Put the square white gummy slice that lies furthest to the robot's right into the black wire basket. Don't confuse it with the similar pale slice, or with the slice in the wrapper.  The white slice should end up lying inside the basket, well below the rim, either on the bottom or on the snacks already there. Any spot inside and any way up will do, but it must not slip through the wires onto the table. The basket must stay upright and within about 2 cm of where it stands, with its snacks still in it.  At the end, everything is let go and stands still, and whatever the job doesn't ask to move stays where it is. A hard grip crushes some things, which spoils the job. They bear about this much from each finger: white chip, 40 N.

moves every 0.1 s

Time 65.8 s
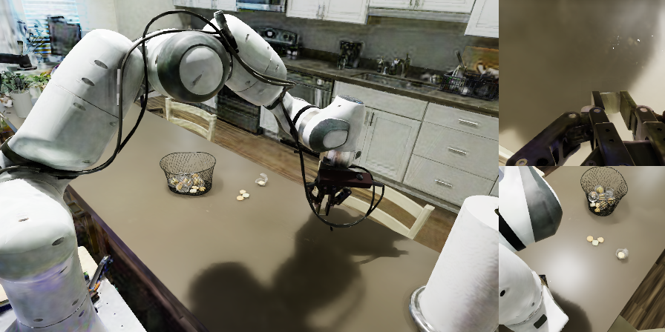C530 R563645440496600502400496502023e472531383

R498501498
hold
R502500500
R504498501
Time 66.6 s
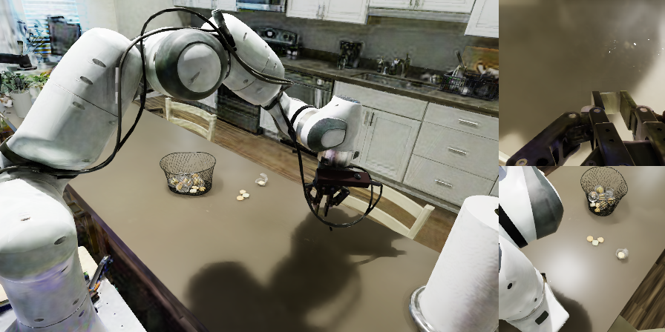C530 R562646439497600499400497503023e471530384

R502500502
R502501502
R501501502
R501501501
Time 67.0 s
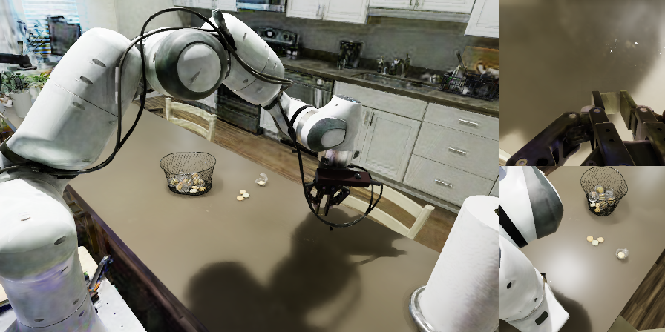C530 R563646440497600500400497503023e471530384

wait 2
R494494504
R487486507
R472475514
R458466518
R449465518
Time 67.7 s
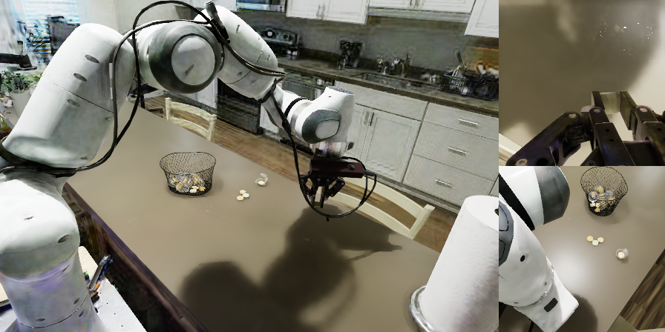C530 R558640445499600501400499503023e467527384

R445468515
R445472511
R456481503
R457483503
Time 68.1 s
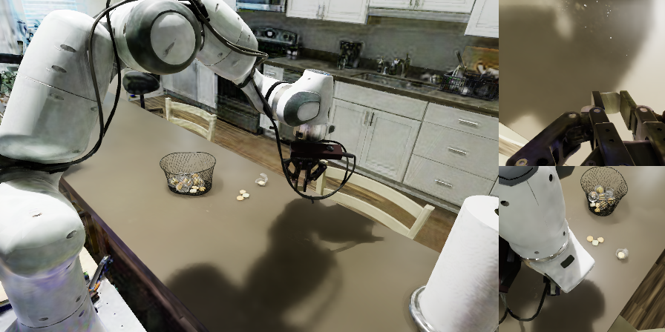C530 R545632452499600501400499502023e459520383

R456484504498500502490
R452483507
R459486505
R457486507
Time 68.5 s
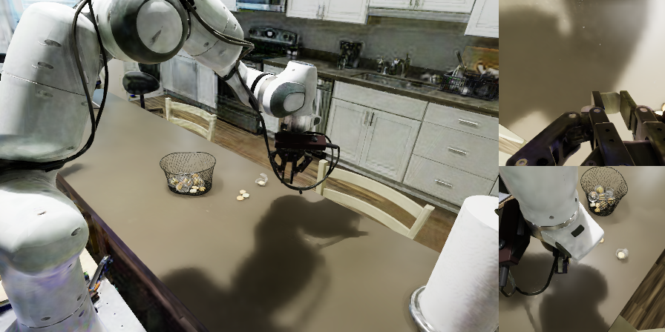C530 R535628456499600501400499502023e454516381

R456486507
R452486508
R460488505
R458488506499500501490
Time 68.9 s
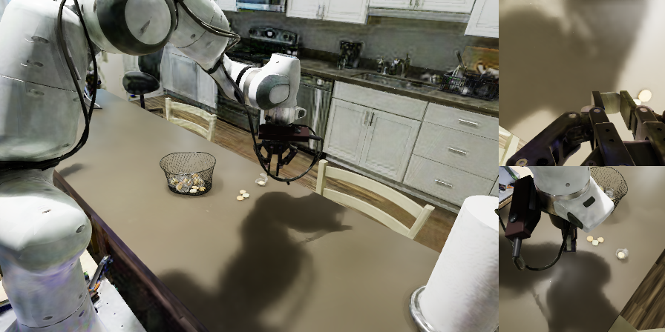C530 R524625461499600501400499502023e449513380

R457489506
R453489508
R461491506
R460491507
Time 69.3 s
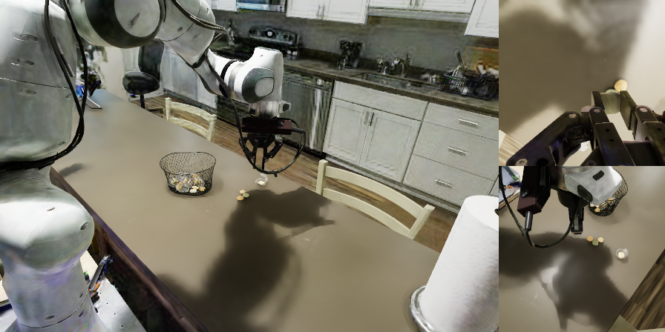C530 R513622466499600501400499502023e445511379

R459492508
R455492510
R463493506
R461494507
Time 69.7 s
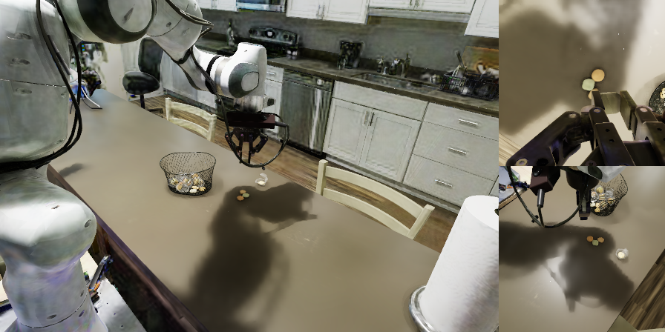C530 R502621471499600501400499502023e441509378

R460494507
R456494510498501500490
R464495507
R462496507
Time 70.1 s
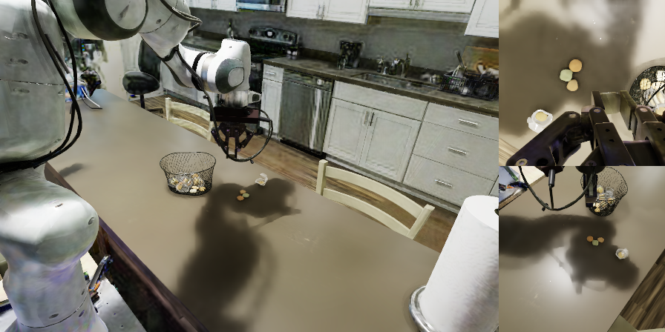C530 R491619476500600501400500503023e438508378

R461497508
R457497510
R465497506
R463498507
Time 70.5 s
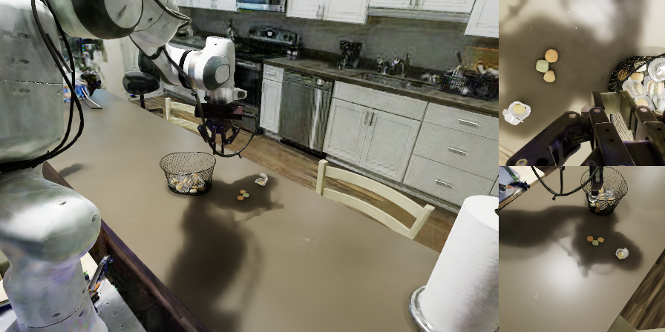C530 R480619481500600501400500503023e436508379

R462499507
R458500510
R466500507
R465505508
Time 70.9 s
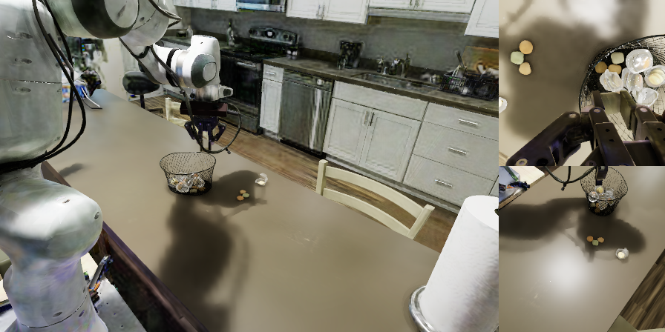C530 R469619485500600501400500503023e433508380

R465509509
R464513511
R466525512
R470535513
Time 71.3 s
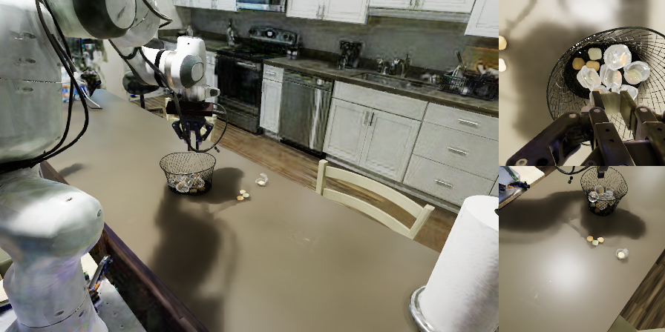C530 R458622488499600500400499503023e431509382

R478537511
R487544508
R494547505
R498537503
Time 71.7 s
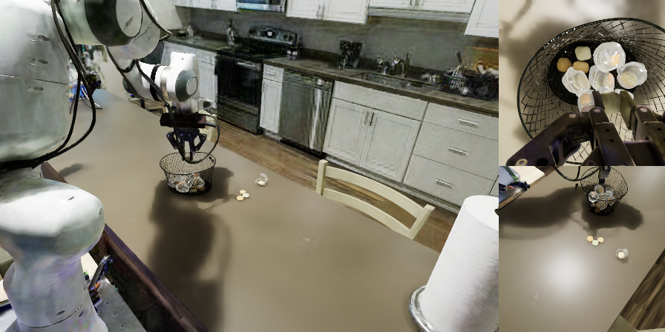C530 R454633491499600500400499503023e432512387

R500537501
R500536501
R500535501
R500535500
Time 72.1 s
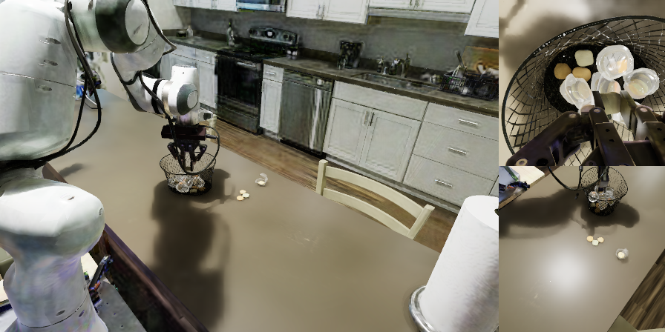C530 R454643491499600500400499503023e433515391

R500530500
R500524500
R500516500
R500510500
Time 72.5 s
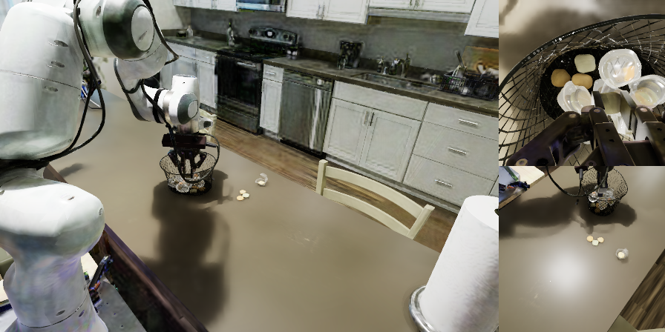C530 R454649491499600500400499503023e434518394

R500506500500500499517
R500504500500500499517
R500503500500500499517
R499503500500500500510
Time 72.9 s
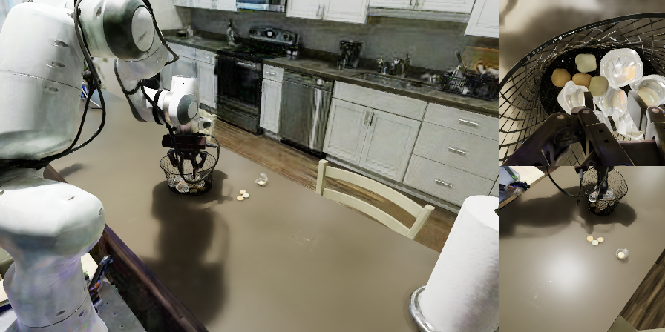C530 R454649491500600500400500503039e434518394

R499496500
R500489500
R500469500
R500450500
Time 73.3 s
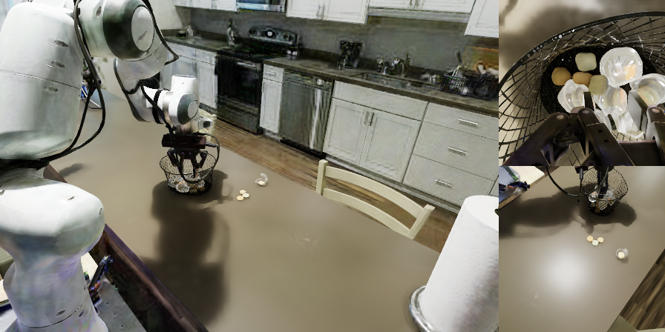C530 R454647491500600501400500503040e433517393

R499431499499500500518
R498419496498500501518
R498424495498500501540
R497434494498500501536
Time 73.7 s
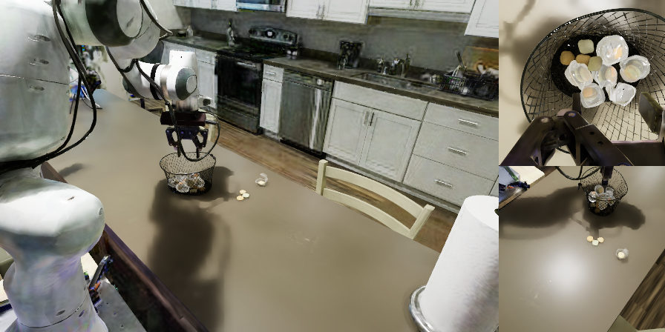C530 R454628493502600502400502503065e431512386

R497458493498500502527
R497477494498500502518
R497490494498500502508
R497496495497500503500
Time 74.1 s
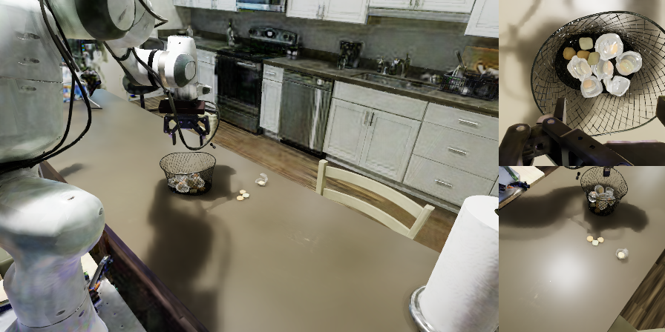C530 R455621492502600502400502503088e430509383

R497496495497500503500
R497496495498500503500
R497495498
R498495500
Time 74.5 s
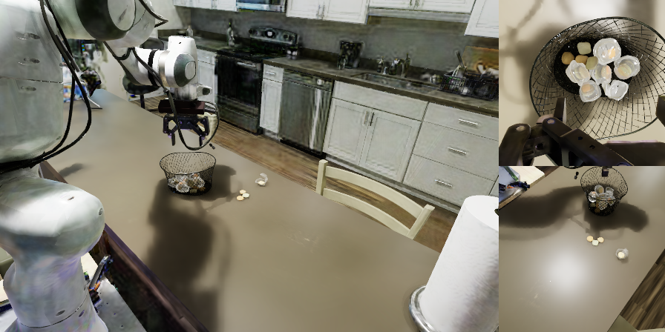C530 R454621491501600500400501503088e430509383

R498495500
R499496500
R500498500
hold
